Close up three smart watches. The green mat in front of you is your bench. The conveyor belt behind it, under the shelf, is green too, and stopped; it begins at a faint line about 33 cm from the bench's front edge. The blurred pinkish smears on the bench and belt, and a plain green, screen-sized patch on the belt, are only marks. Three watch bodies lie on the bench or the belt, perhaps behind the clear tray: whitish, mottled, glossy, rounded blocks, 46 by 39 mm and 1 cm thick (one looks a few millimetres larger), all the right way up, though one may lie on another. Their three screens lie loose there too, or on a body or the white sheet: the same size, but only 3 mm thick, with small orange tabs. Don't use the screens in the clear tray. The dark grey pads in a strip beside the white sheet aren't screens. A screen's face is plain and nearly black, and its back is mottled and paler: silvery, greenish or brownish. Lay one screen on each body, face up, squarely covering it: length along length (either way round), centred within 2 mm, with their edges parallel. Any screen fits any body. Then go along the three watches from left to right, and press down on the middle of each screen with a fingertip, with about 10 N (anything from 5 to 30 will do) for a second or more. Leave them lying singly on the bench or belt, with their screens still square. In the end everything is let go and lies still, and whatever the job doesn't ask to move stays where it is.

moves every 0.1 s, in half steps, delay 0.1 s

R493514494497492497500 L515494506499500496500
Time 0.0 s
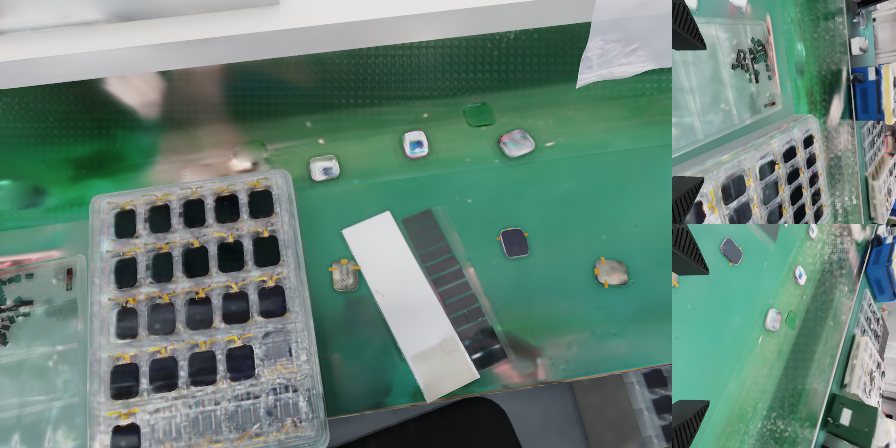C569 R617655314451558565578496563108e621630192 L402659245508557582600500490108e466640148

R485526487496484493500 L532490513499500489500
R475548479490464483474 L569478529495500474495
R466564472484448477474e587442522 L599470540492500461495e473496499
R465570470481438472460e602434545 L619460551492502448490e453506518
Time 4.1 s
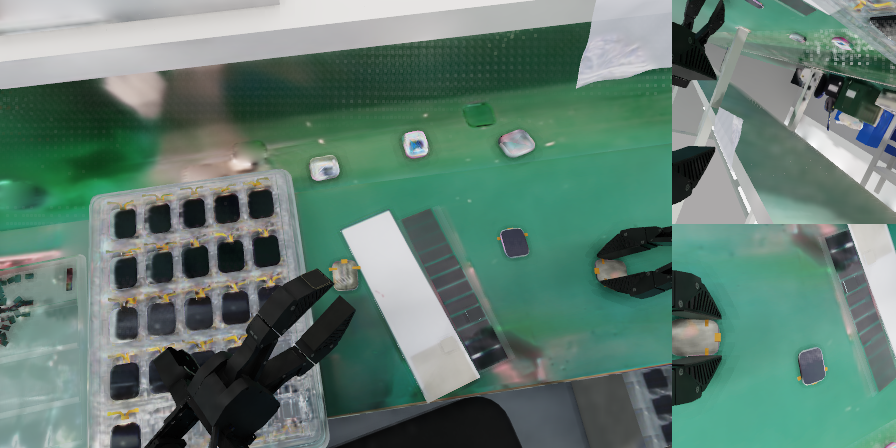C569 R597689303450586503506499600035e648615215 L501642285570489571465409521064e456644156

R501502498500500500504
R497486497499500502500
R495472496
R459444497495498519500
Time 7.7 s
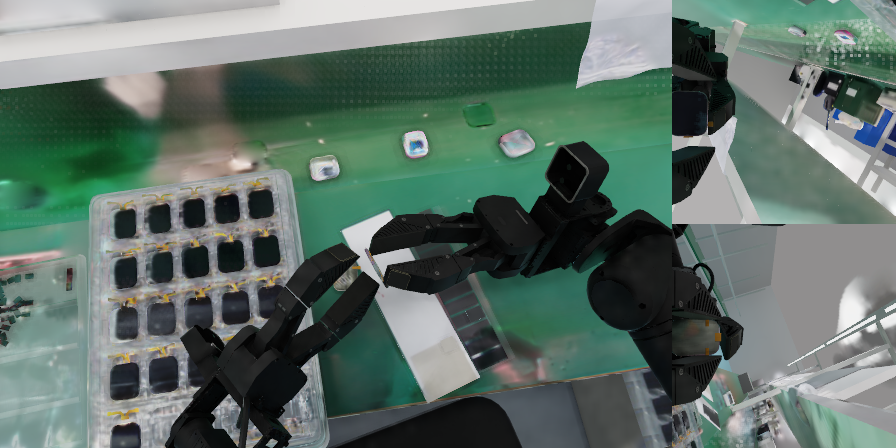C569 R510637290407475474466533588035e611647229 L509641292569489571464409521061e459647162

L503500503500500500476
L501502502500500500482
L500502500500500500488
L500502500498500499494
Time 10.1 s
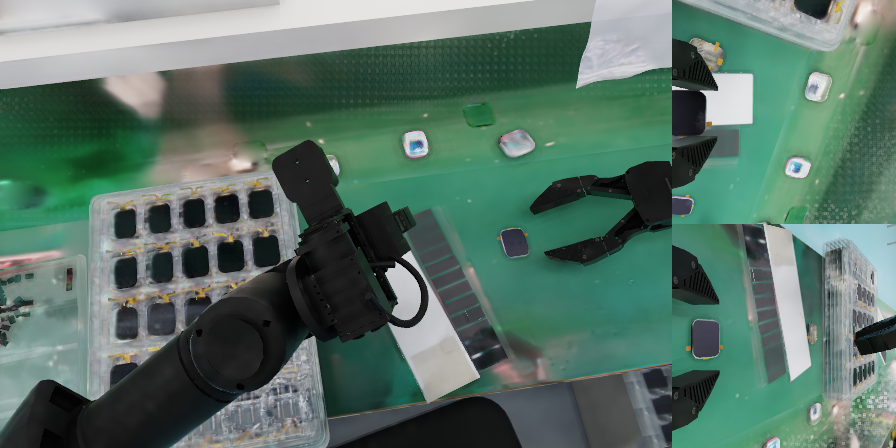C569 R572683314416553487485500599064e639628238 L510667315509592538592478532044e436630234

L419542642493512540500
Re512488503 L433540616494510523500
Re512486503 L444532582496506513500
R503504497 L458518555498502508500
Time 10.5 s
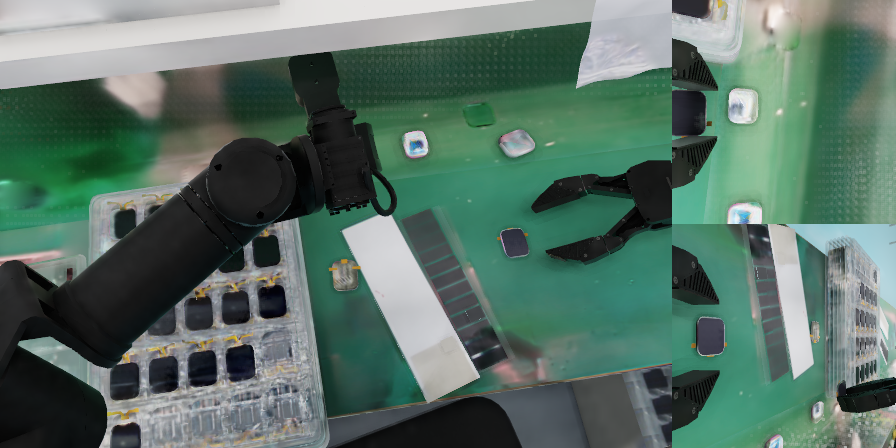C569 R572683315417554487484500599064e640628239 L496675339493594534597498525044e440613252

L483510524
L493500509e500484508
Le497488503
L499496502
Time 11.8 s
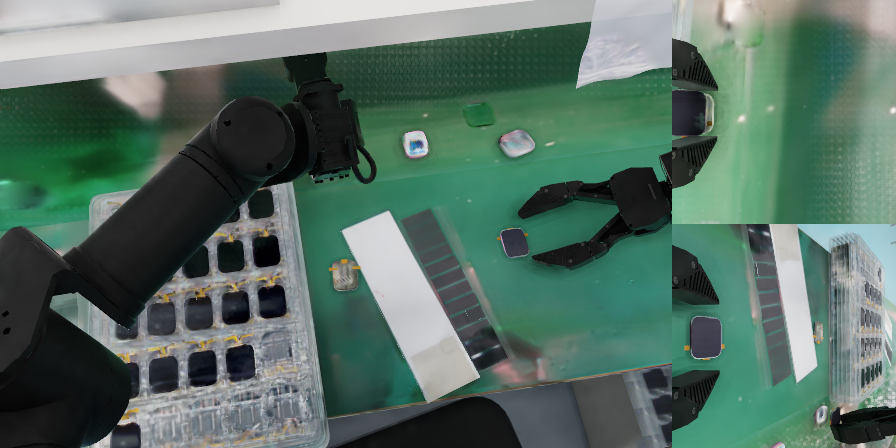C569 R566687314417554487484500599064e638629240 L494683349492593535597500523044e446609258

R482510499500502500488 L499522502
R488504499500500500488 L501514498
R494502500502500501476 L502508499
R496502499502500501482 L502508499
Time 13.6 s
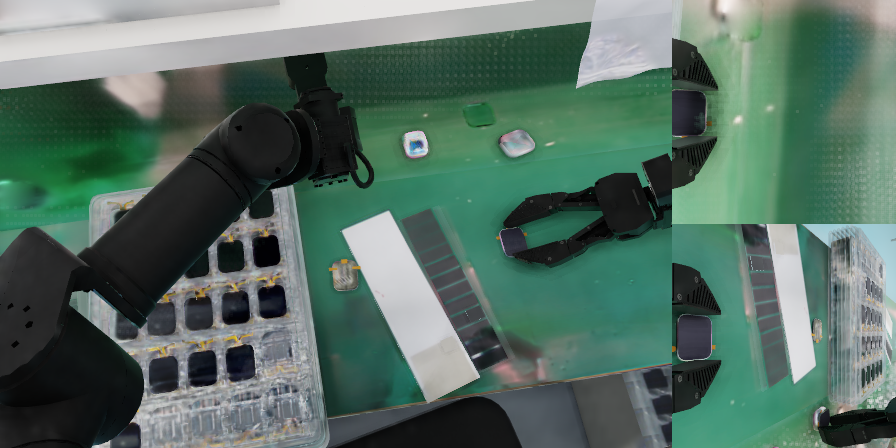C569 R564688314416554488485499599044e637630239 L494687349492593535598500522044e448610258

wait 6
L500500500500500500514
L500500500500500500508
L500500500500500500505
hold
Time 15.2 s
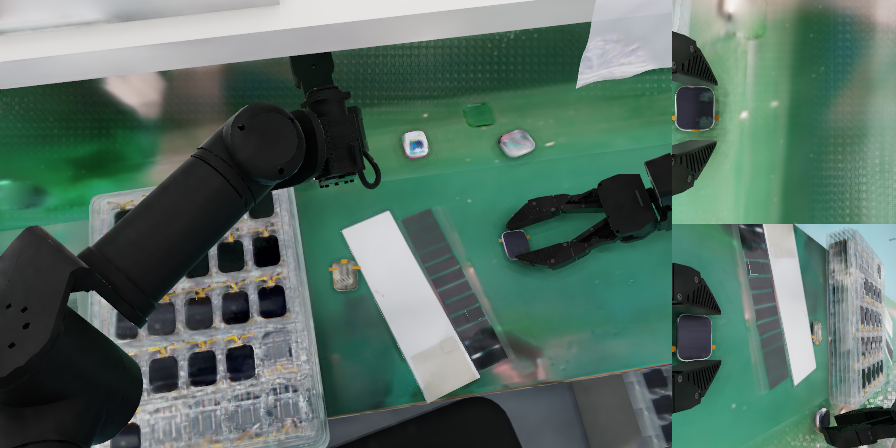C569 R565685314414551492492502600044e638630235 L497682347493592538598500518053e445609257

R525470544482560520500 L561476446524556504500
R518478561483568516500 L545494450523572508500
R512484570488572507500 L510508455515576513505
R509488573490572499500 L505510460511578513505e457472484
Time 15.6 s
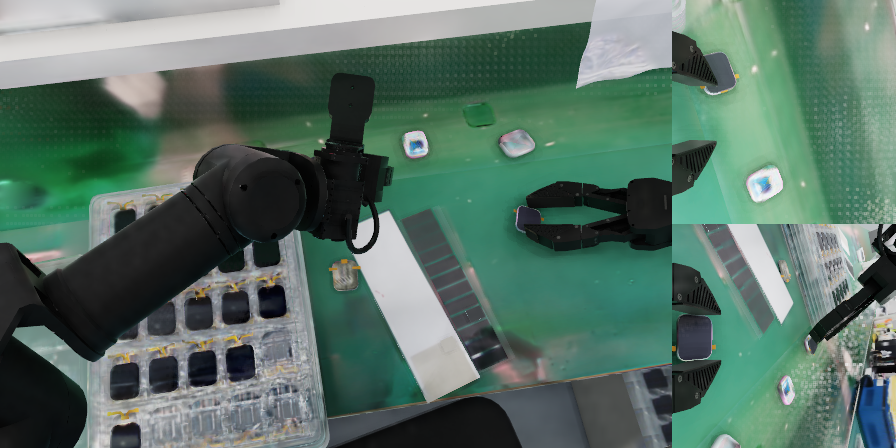C569 R569683323413544523532515594044e636631224 L507680338508586550597504478053e436608253

R507484572496570491500 L490512462505576514506e464468488
R509482573500570485500 L486516459499576512500
R512474563507562481500e427544471 L481510457495576511500
R511468557512556480500e426544484 L477514450489576511500
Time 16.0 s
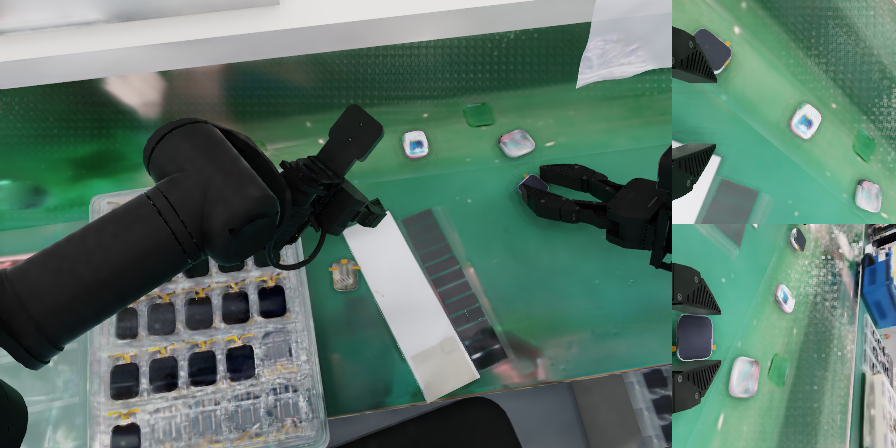C569 R575684339446555564580509559044e626638214 L507683328531587539563511423059e429600251

R506466539512540487500 L475510441485574508500
R500468523510522492500 L471508434482574505500e488468499
R502478515507510498500 L468498414485558502500e472482480
R493486509e515494506 L472488399487538501500
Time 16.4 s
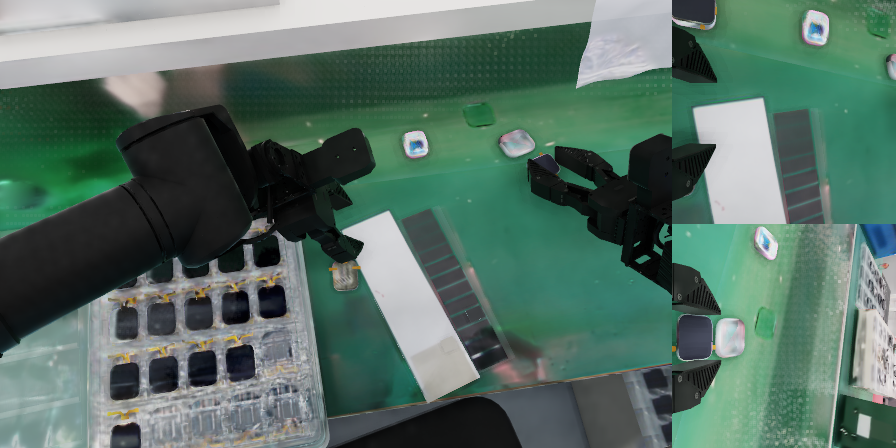C569 R577681344465555576591499542044e618642212 L504684314542590510517503401059e425592250

R496488507e525490509 L486482415494520500500
R497492503 L496482447498506499500
R497492503 L496490476
R495492505 L498496493
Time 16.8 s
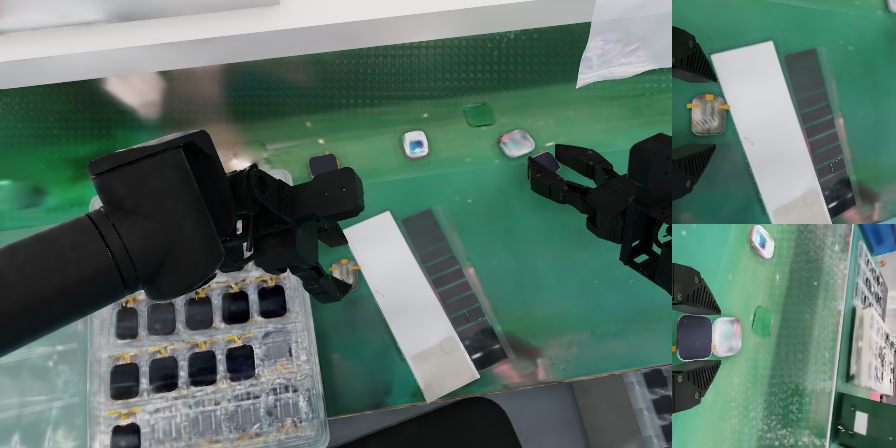C569 R577680344465555576591500542044e620641212 L502681301543590503508499400059e420589246

R496492505
R497494503 L496498501
L496498501
L496498501
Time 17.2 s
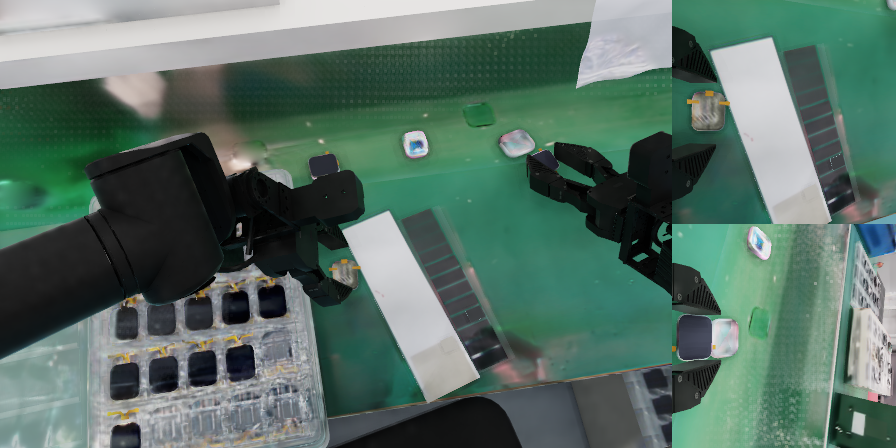C569 R577680345465554576591500542044e620641213 L502681301543590503508500400059e419589245

hold
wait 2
R490498522 L504508501
R479498544 L510516503
R474504557 L516530502500502500500
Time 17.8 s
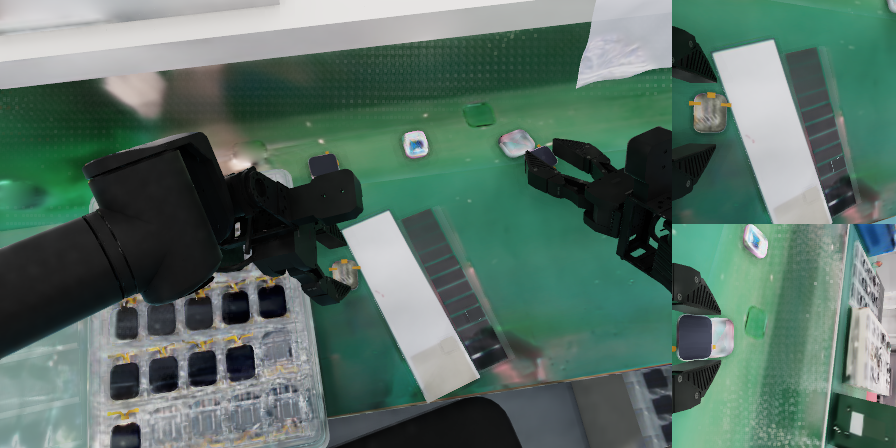C569 R575679349465554577591500542044e619642216 L502682301543590503509500400059e420590246

R474514557502502501500 L518538501500504500500
R483522539 L517538498
R488526520e500502521 L515532500
R496522505e508496510 L510520501500502500492
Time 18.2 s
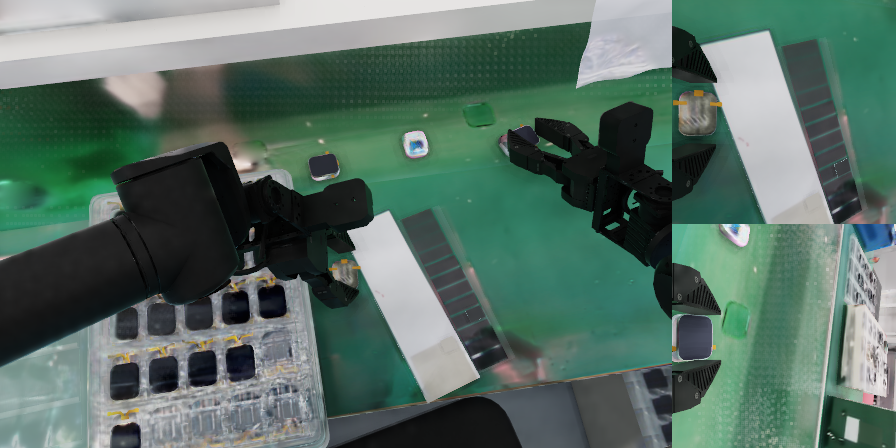C569 R571682357465553578591500541044e617645224 L506689302543590503507500400059e423593248

R500514500 L506512500500502500492
R501508498 L502506499500500500480
R501510498 L502504499500500500483
R501510498498500499509 L502502499500500500488
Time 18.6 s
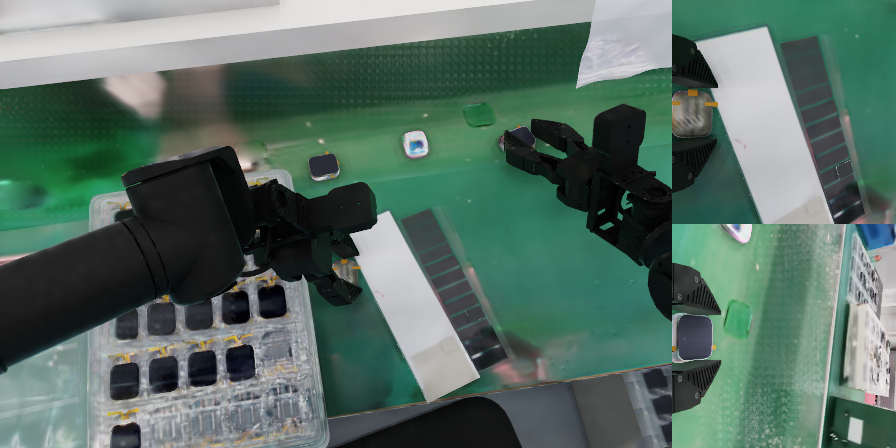C569 R571684357465553578591500541044e617644225 L506690302543590503507500400047e424594248

R501510498 L502502499500500500494
R501506498 L502502499500500500494
R501504498 L502502499500500500494
L502502499500500500504
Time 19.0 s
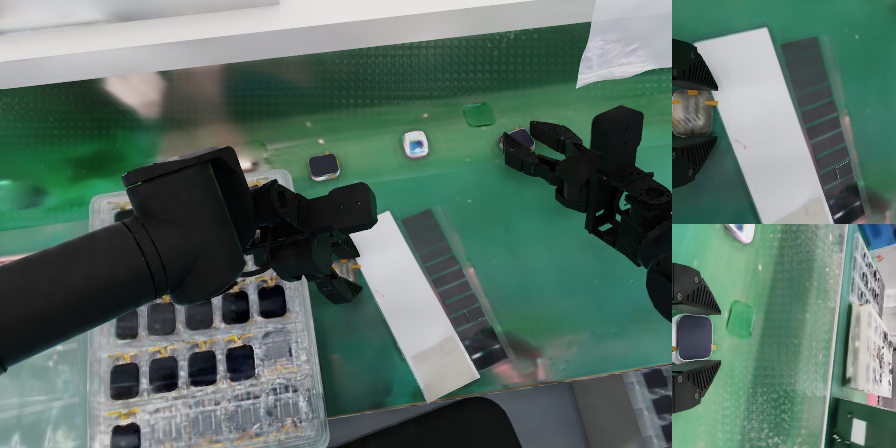C569 R571685357465553577591500541044e617645225 L506690302543590503507500400044e424594248

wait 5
R500502500500500500514
R500502500500500500509
R500500500500500500506
hold
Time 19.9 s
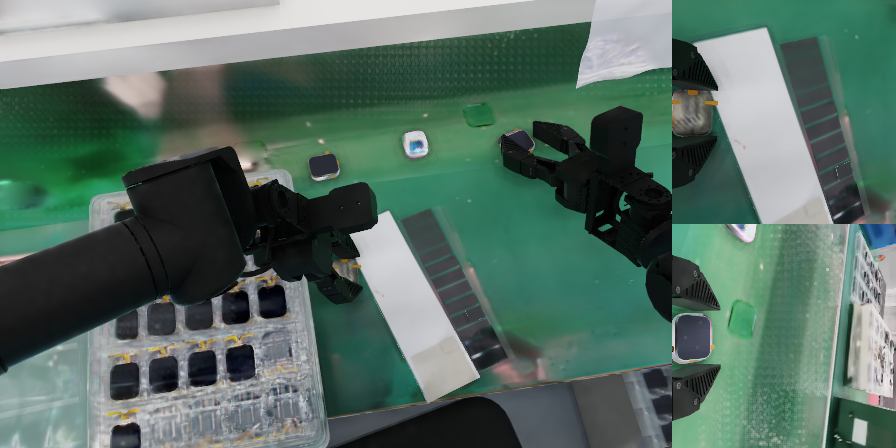C569 R571685357466554577591500541053e617644225 L506690302543590503507500400044e423594248

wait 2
R498486493 L501486498
R496472484 L502470501499498498500
R490460468503500528500 L507432519501486475500
R486458455504498553500 L511404536502472455500
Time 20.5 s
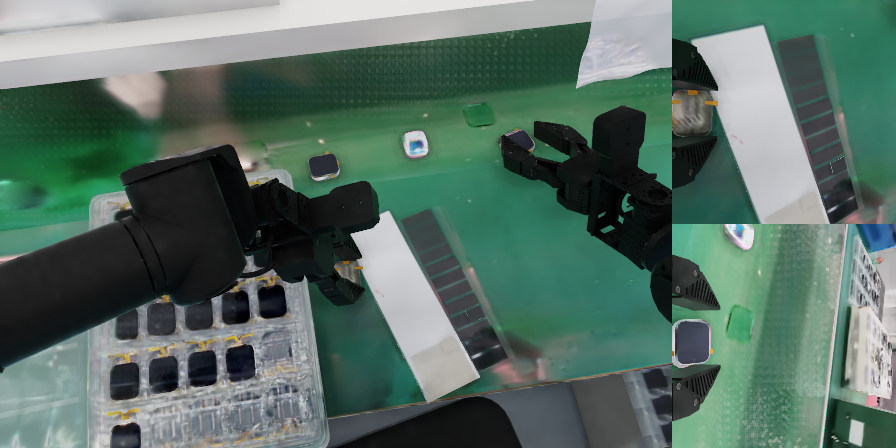C569 R568679354460550577590506543053e617644222 L508684302549587504510498401044e421594245

R494472453496494567500 L510402546503462443500
R495476459490488574500e507490467 L519406545503460437500
R498474468482484574500e526488503 L516414546501458436500e470566427
R496478468473478569500 L514420547501458436500e485572434
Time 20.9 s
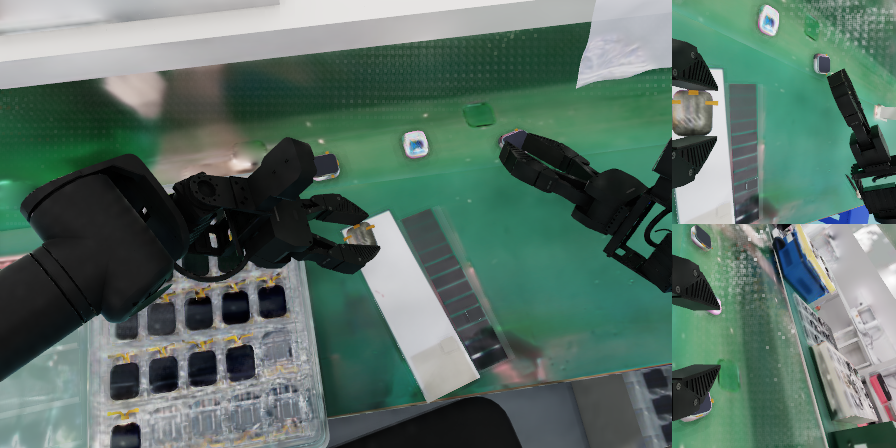C569 R563673344432526569569554548053e617643216 L512664311577559523536489407044e413601233

R493472473464474563500 L514418547500458434500
R489466478457472557500 L511420549500458434500
R486462482451472551500 L513418551501460438500
R483464481444472547500 L515418550501464442500
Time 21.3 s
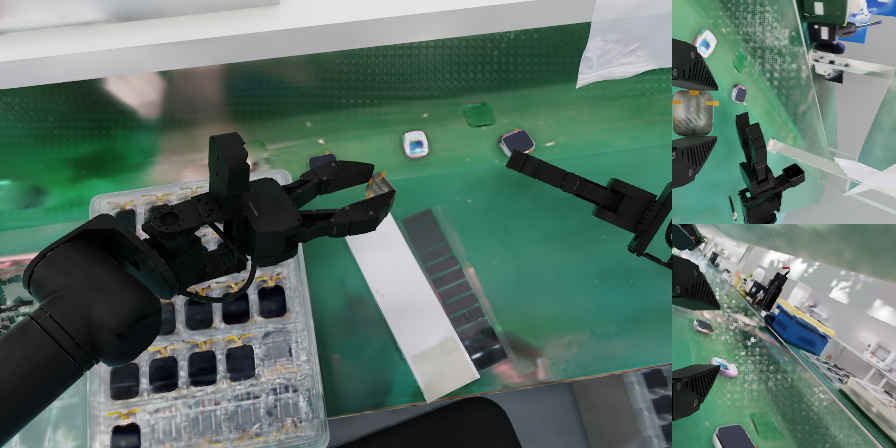C569 R559667336412510547528590534053e621642226 L515647322585519548552468421044e413613224

R481464484441478540500 L515432537502476461500
R482464489439482533500 L508452523500486477500e519536491
R484468491445486526500e521478558 L501470513501494488500e510522492
R483474493452490522500e542466536 L501486504
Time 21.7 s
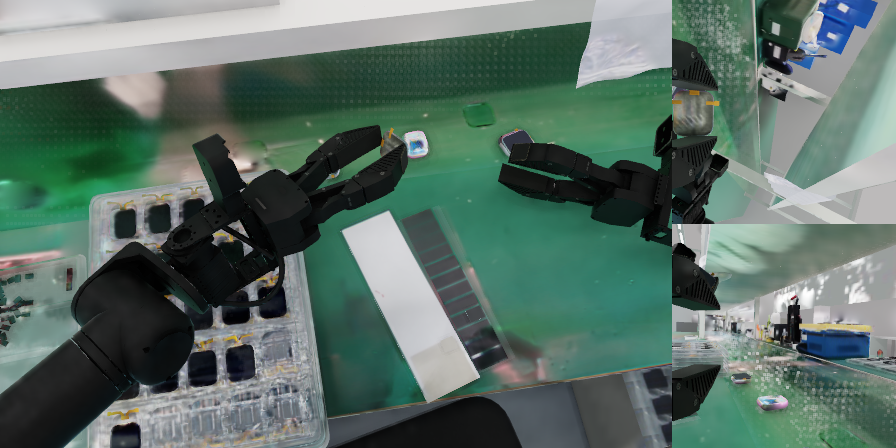C569 R555659332405502531501600494053e625640240 L517637327581502559554457427044e416620222

R476488483443492517500 L499496502
R470490473435492517500 L498496501
R449474465438494514500 L498496501
R431462458443496511500 L498496501
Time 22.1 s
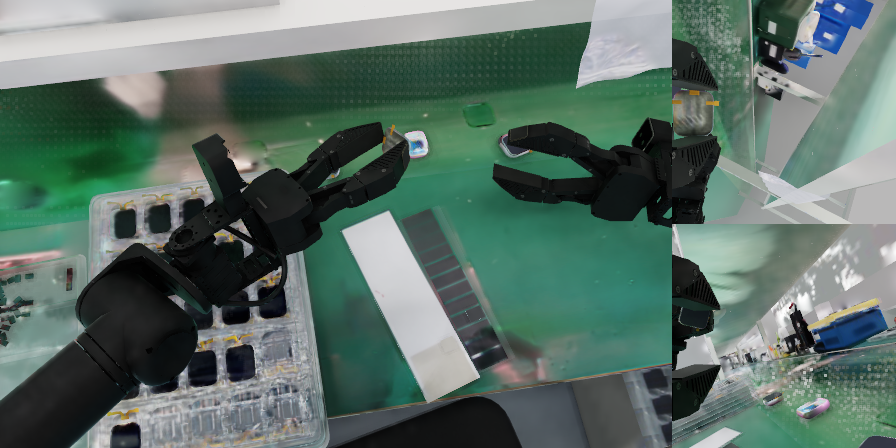C569 R550654331404501528489591460053e631634242 L517637327581502559554457427044e417621221

R404444457469496506500
R391438466491496502500
R414444480
R441464490
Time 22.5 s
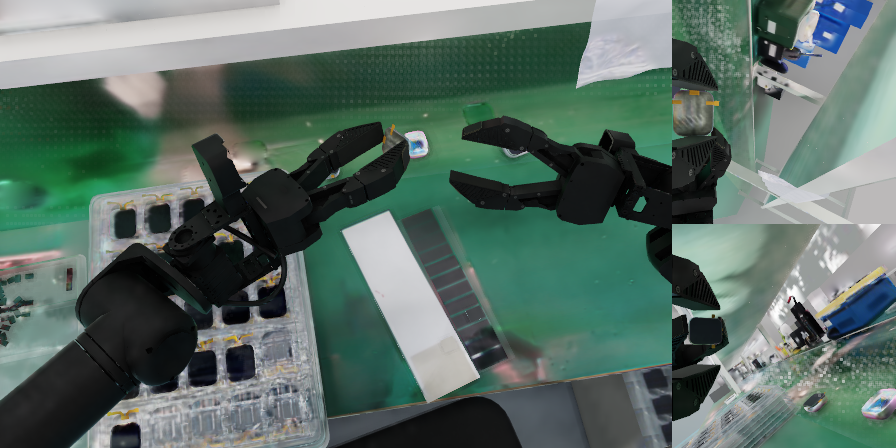C569 R531643325404503526487581443053e635633237 L517637327581502559554457427044e417621221

R473484499
R488490499
hold
hold
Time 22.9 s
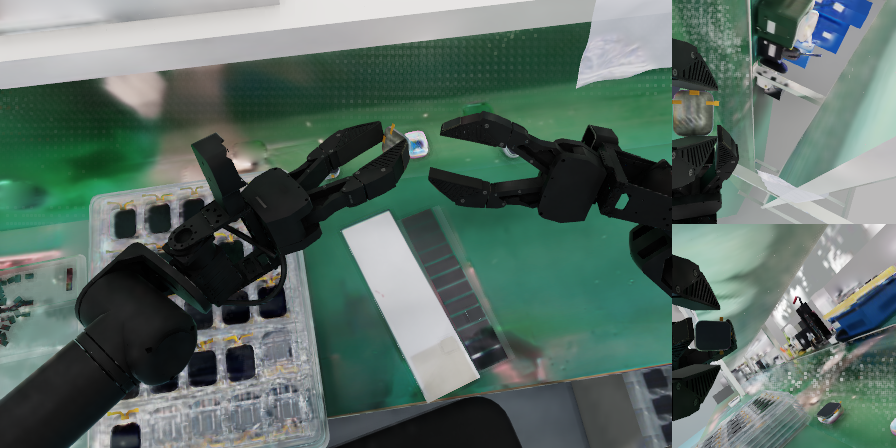C569 R527641325404503526487581443053e633634238 L517637327581502559554458427044e417621221

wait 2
R489498501
R480498505
R467496507
R458496511
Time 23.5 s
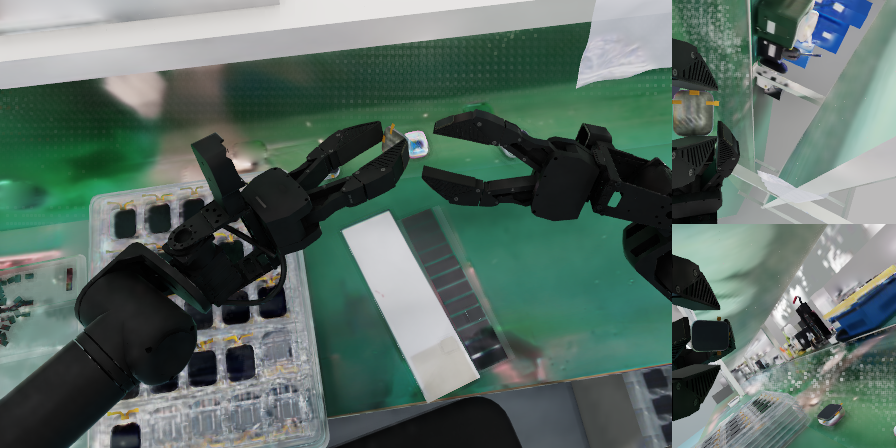C569 R524641326404503527487581443053e631636239 L517637327581502559554458427044e417621221

R458496509e458530509
R465496507e457530505
R479494509501500502490
R490496508502500501490
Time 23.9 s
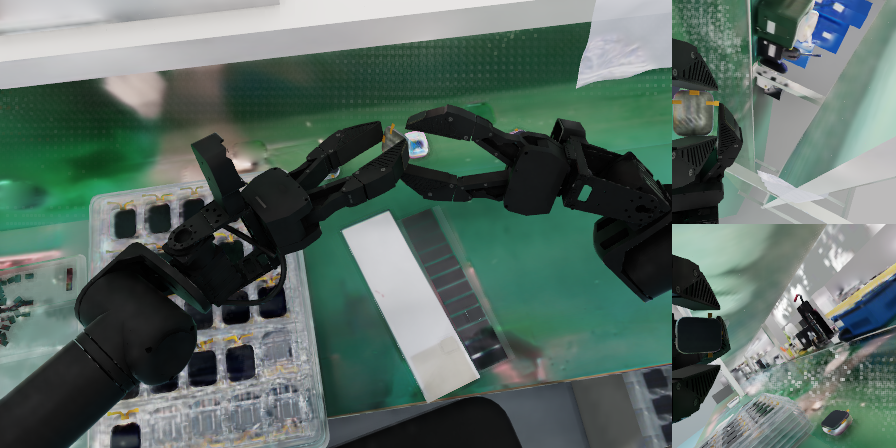C569 R517640327403503526487581443051e625639240 L517637327581502559554458427044e417621221

R495500503502500501478
R498500501500500500483
R500500500500500500488e488508492
R502500501500500500494e488508492
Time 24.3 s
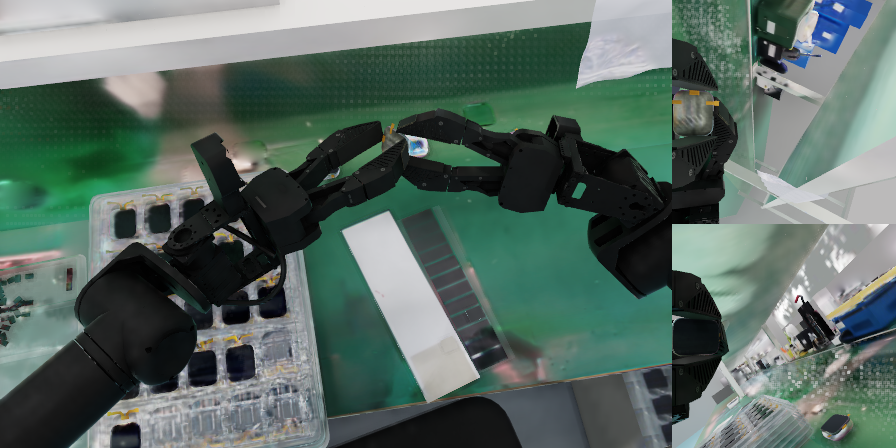C569 R516640327403503526487582444035e624640241 L517637327581502559554458427044e417621221

R502500501499502502494
R502500501500500500494
R502500501500500500504
hold
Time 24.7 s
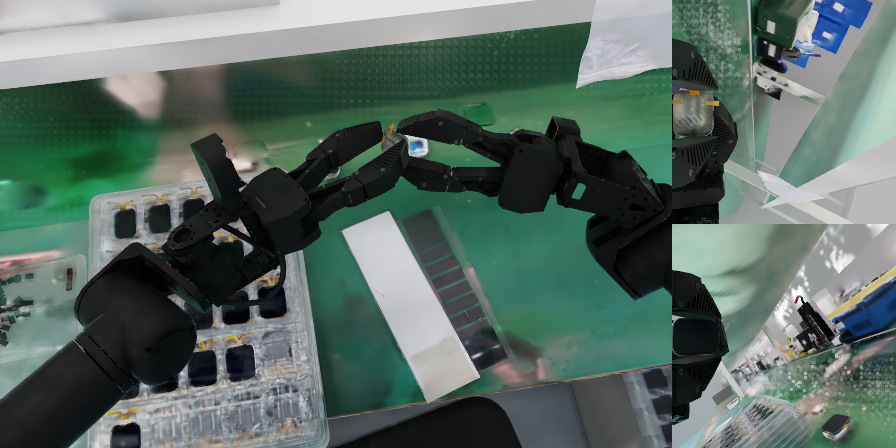C569 R516640327403502526487582444035e623641240 L517636327581502559554458427044e417621221

hold
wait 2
L500500500499500502520
L500500500499500502519
R510504501505502497500 L486500490500500500515
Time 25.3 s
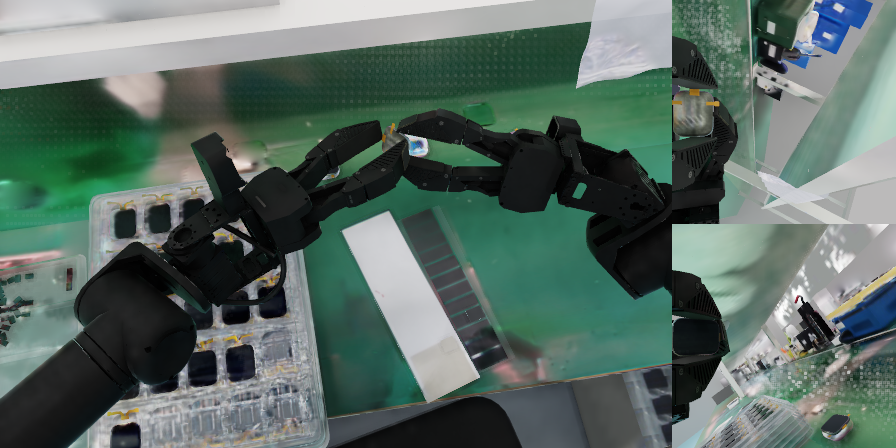C569 R516640328403502526487582444035e623641239 L517636327581502559554458427057e416620220

R518508501512504495500 L473502478500500500506
R522524510533514480500e496506468 L460526481491496516481
R521536520551524464500e490510454 L456548488481492532480
R519532520555528457500 L464568509471490552463
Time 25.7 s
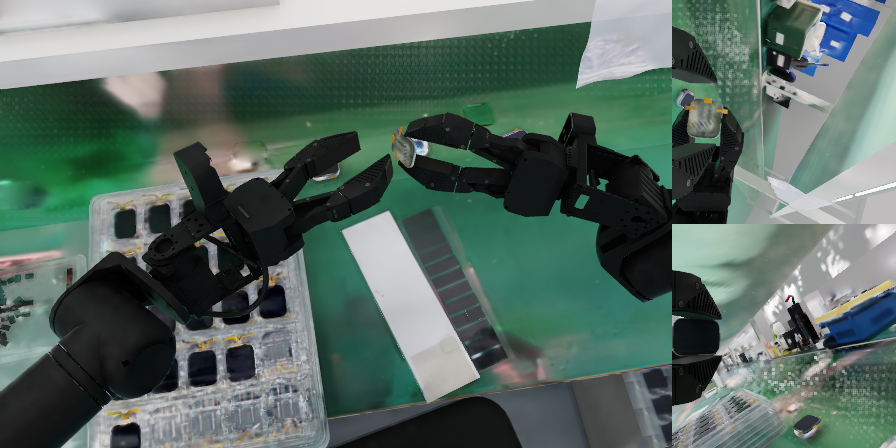C569 R520646330408510537496594465035e623642235 L509642325578515561561459432048e413616219

R519532520553528450500 L477584523465488565473
R516532517548526445500 L488584534466490570461e522472579
R515532514544524439500 L496590538464490569472e553486608
R510534509535518435500 L492590550466488563484
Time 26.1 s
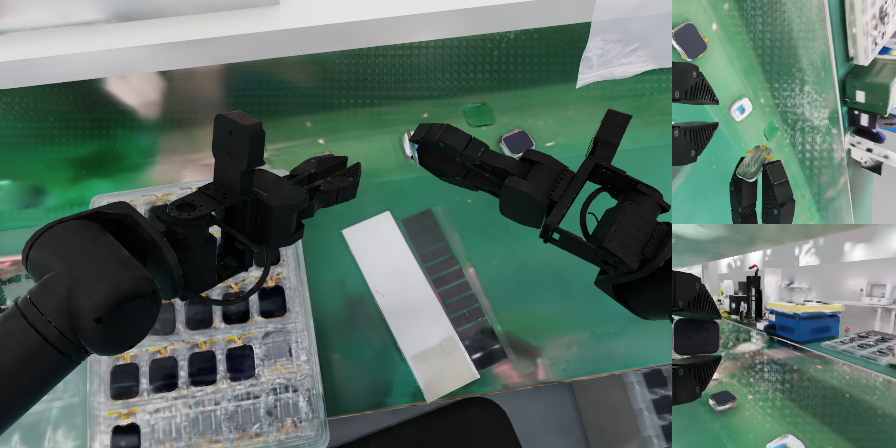C569 R526655336426528561534594498035e620643227 L505664330552565556583479448001e416609231

R508536510529516431500 L489594555468488562500
R506536514524506428500 L487578540477492546500
R503536513519500424500 L491552525486496527500
R509538519517490422500 L487528511494496513500e526506518
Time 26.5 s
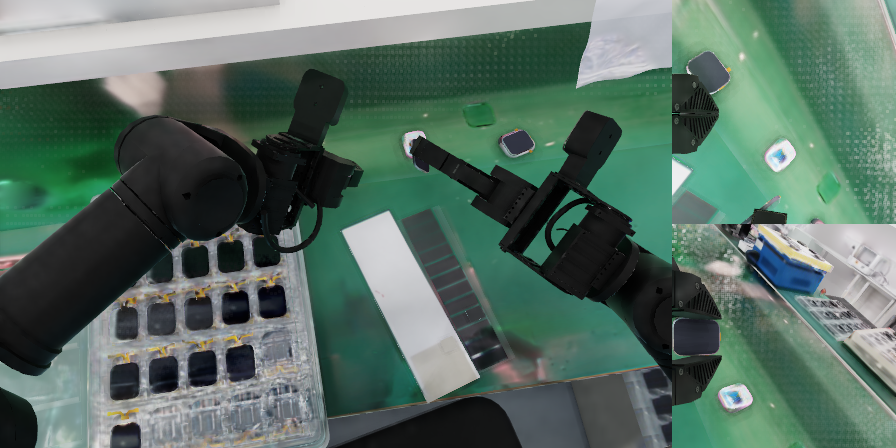C569 R531665339454551572578562507035e618644231 L503678339524586546590499456000e430607249

R503542518511482424500 L498510501e510508503
R514548525508476425500e490490597
R511548528509468432500e485484591
R510538524505476452500
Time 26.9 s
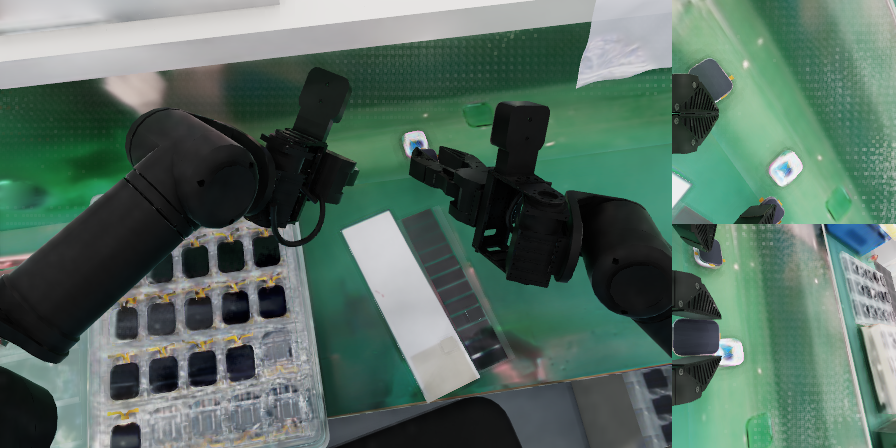C569 R534677343473567570596513525035e617643247 L502679339522586545590500456000e432607251

R507528519503484468500
R502512509502490486500
R501502504
hold
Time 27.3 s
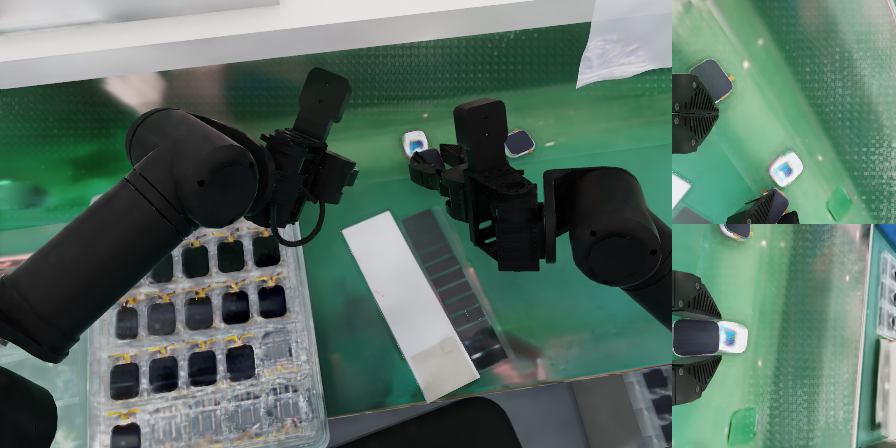C569 R535680345477569568595500532035e616641255 L502680339522586545590500456000e432607250

hold
hold
R492498523500504500500
R483498545500508500500
R480506557500512500500
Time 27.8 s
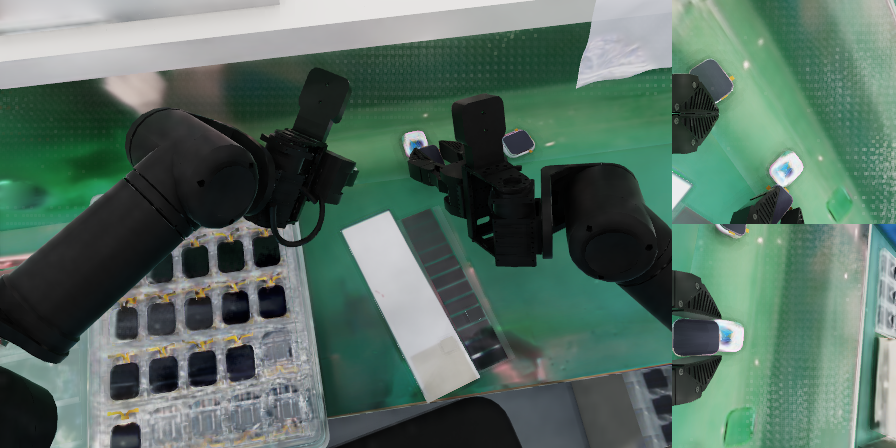C569 R534680349479569569596500529035e613641257 L502680339522586545590500456000e432607250

R481514555498514499500
R484522535498512499500
R488522522500508500500
R494520507
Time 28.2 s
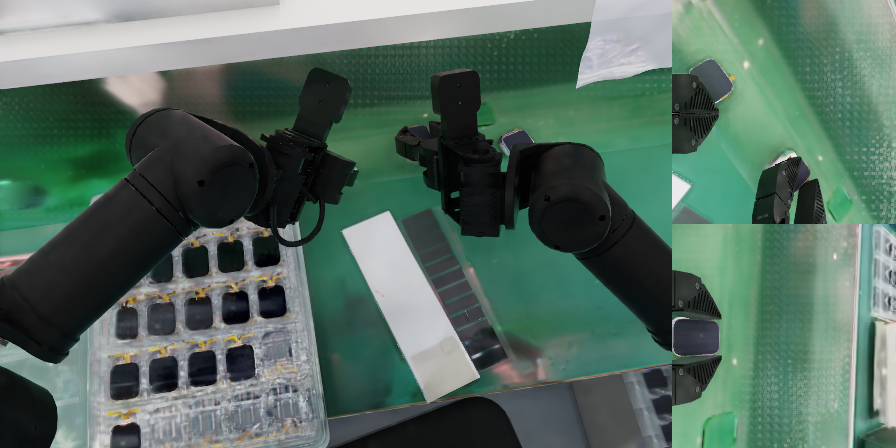C569 R531684357486570570598499521035e605642261 L502680339522586545590500456000e432607250

R496512501
R498506499
R498506499
R498506499499500502509
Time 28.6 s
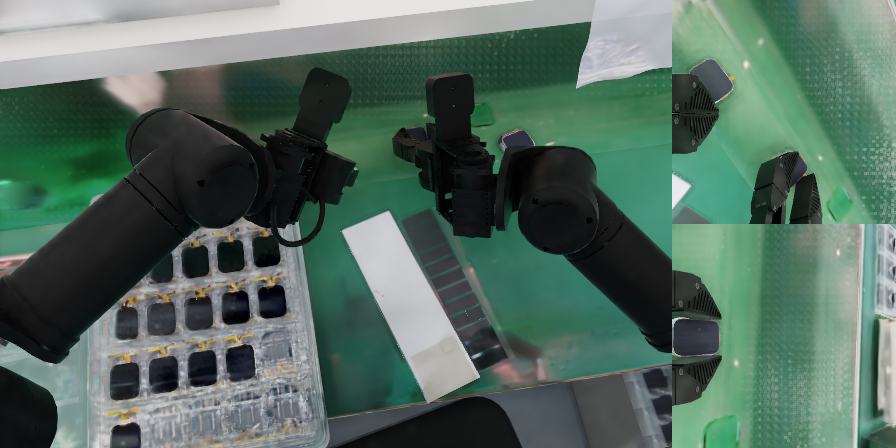C569 R531685357486570570598499521035e604643261 L502680339522586545590500456000e432607251

R499506498
R501506498
hold
hold
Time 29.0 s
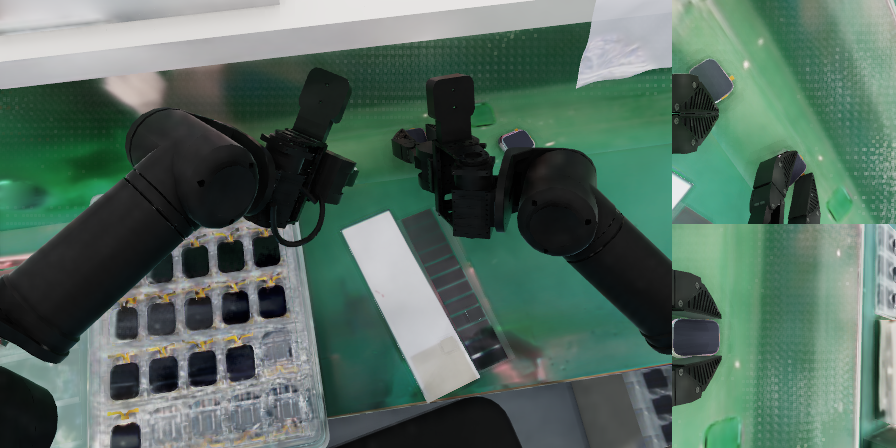C569 R531686357485570570598500521036e604643260 L502680339522586545590500456000e432607251

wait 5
R500500500500498500514
R500500500500498500509
R502500501501500498506
hold
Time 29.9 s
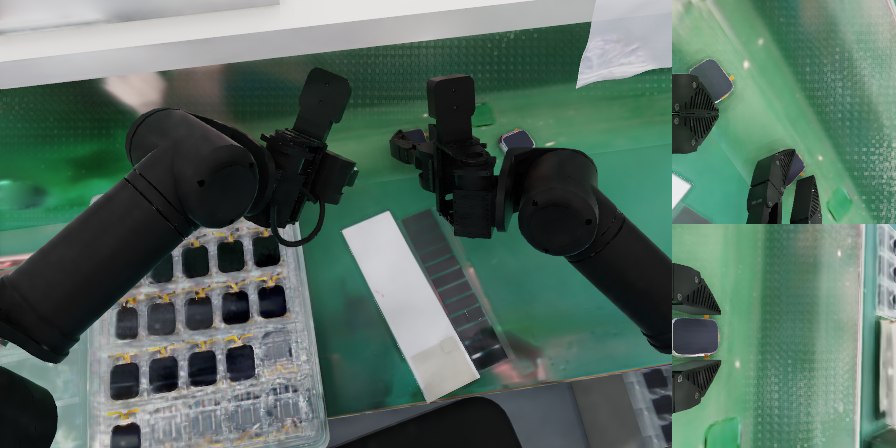C569 R531686357485570570598500521045e604643261 L502680339522586545590500456000e432607251

hold
hold
R499484498498502499500 L489500516
R499472496 L476500533
R500464471487514501460 L467508543
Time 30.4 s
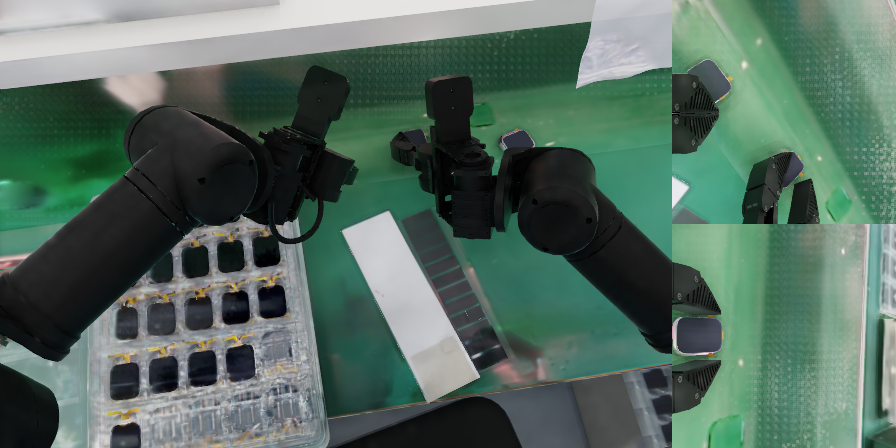C569 R531684356486571569598499521045e602643260 L501680342523586545590499456000e433607251

R505470445476526497460 L468518541
R494476448479520500465 L479526525
R495482465487512503484 L486526515
R500492484493506502500 L495520505
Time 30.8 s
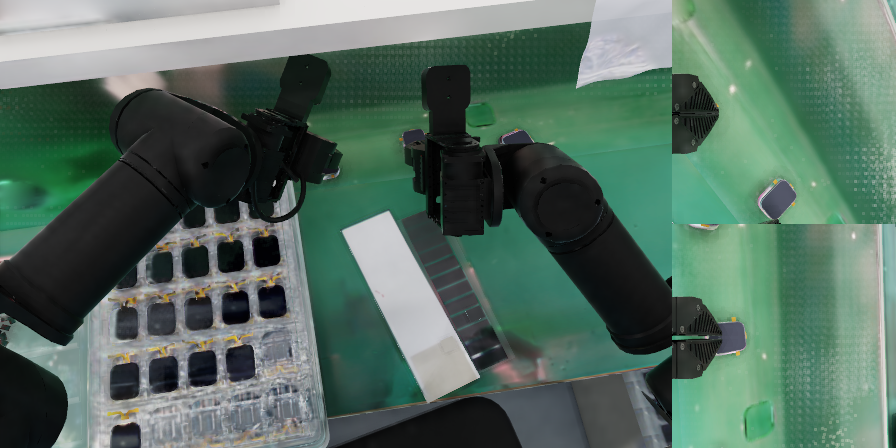C569 R532680346497580560600499507000e595645259 L496683348522586545590500456000e435606253

R499498496 L498514499
R502500499 L500510500
L501510498
Re512494510 L498512493498500501500
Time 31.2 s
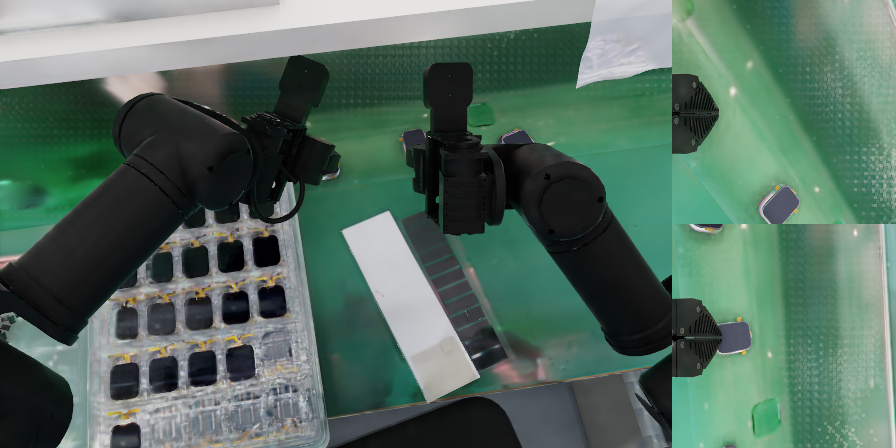C569 R532680346496580559600500506000e594646259 L496685348522586545590500456000e436606253

Re513492512 L496514491
L495518488496502501500
L494520484495502503500
L494520486
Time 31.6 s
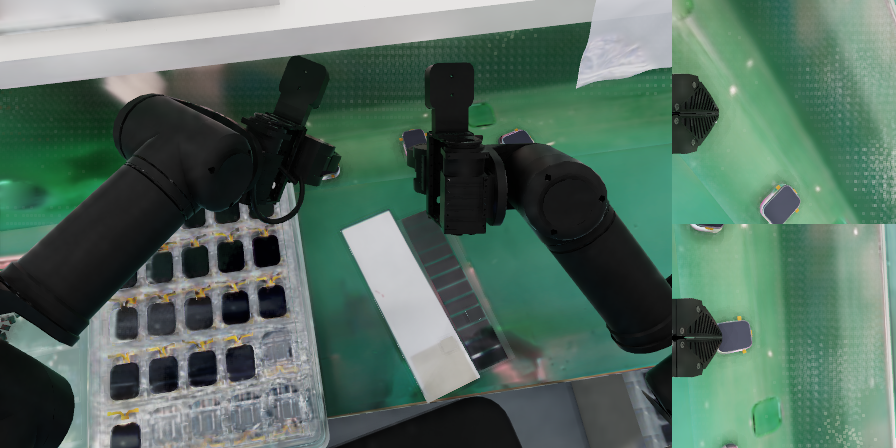C569 R532680346497580559600500506000e595645260 L496686348523586545590499456000e436606253

L494520486
L494518486
L494518486
L494518486
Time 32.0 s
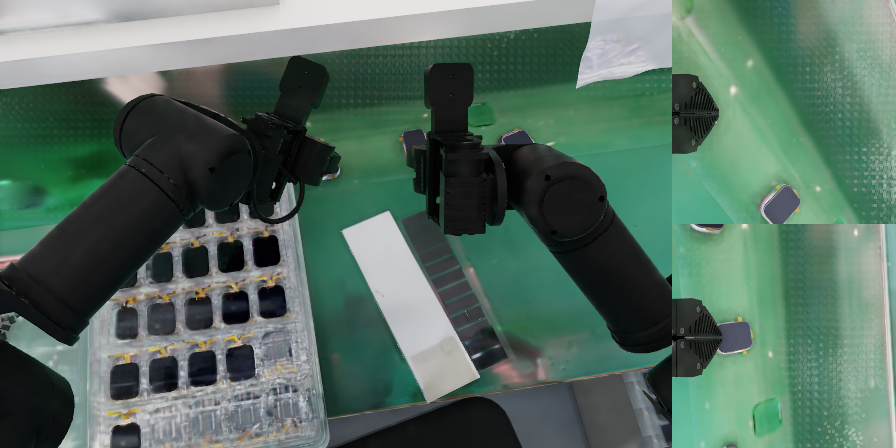C569 R532680346496580559600500506000e596645260 L496686348523586545590500456000e436606253

L494518486
L494518486
L494518486
L494520486
L494518486
L494518486
L494518486
L494518486
R499498510510492501500 L491526479493500502500
R501496519520484501500 L489534474491500504500
R507500519523480500540 L492522483495500503500
R508502517523478500540 L496508491498500501500
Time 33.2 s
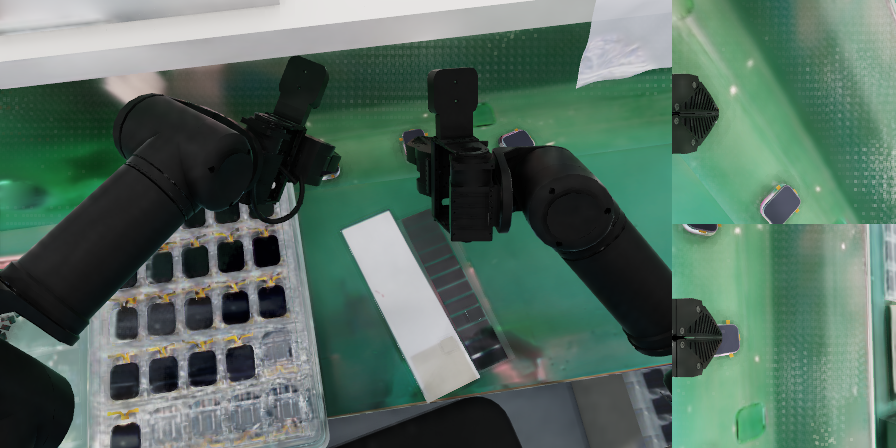C569 R531679349491574566599501514003e601644259 L496686348523586545590499456000e436606253

R508502508513488499540 L497498489
R507504498502496499530 L498488485
R499502498500500500518 L513482466
R501502498500500500510 L530474452
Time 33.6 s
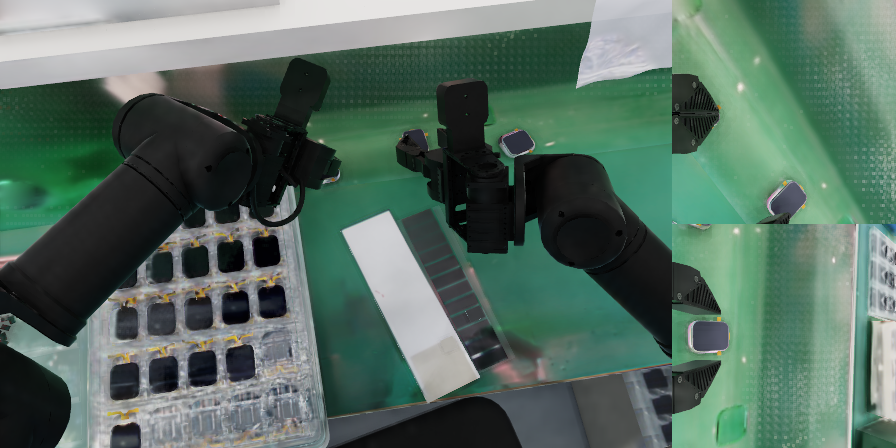C569 R532679351485569571598499521051e608643258 L497684344521587544590500456000e435607252

L533482455
L523492469e495522486
L508496486e500516492
L504498495
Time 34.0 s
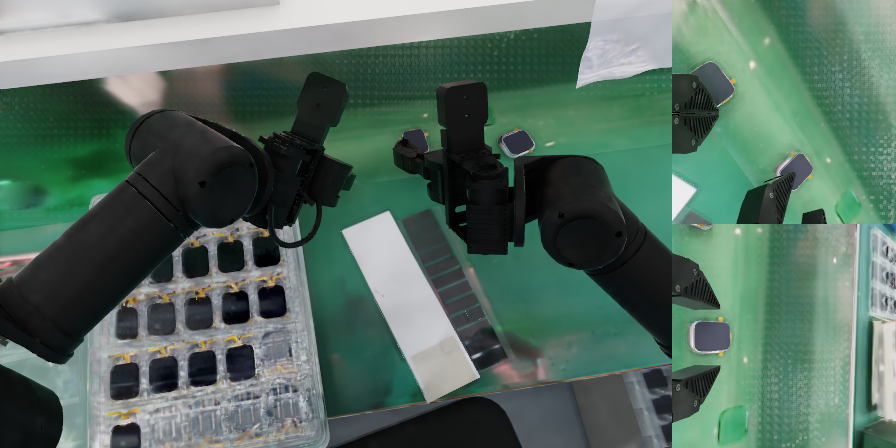C569 R532679350485569571598499521055e608643258 L502682338522587543589500455000e433609250

hold
hold
hold
hold
hold
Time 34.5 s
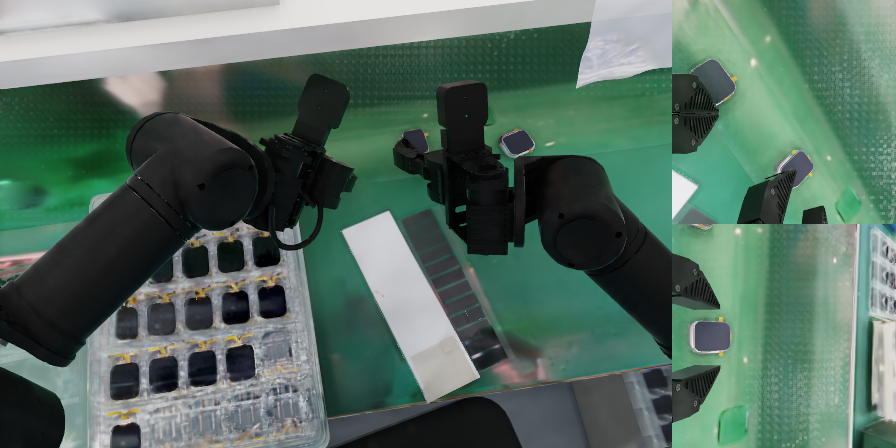C569 R533679350485569571598499521055e608643258 L502682337522587543590499456000e433609250

hold
R498506506
R497512512
R494522521
R491528526
R493528525
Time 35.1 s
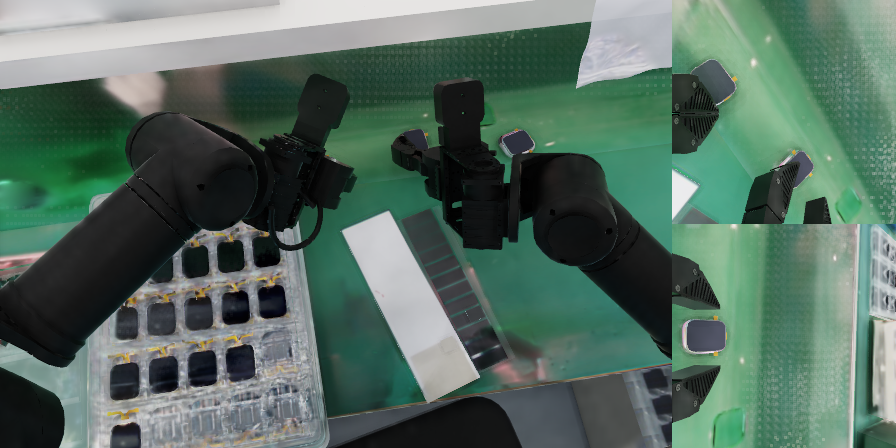C569 R532682354485569571598499521055e606643259 L502682337522587543590499456000e433609250

R494524521
R496516513
R496508505
R496504501500500500488
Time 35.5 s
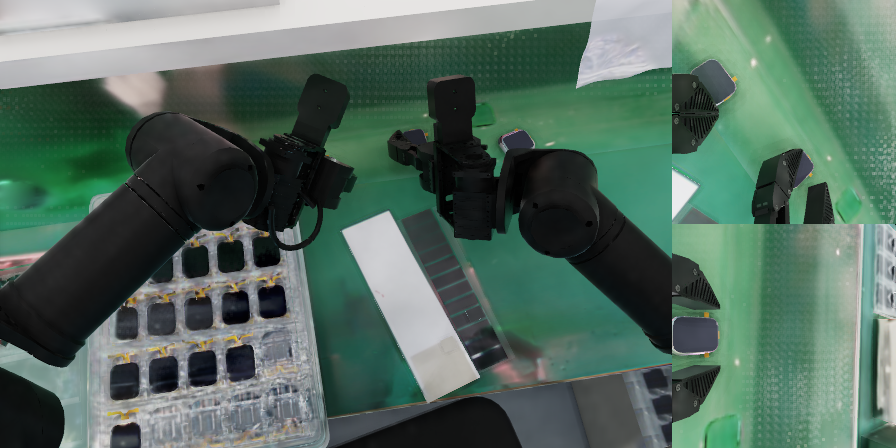C569 R531686357486569571598499521055e605643261 L502682337522587543590499456000e433609250

R496502501500500500488
R498502499500500500491
hold
hold
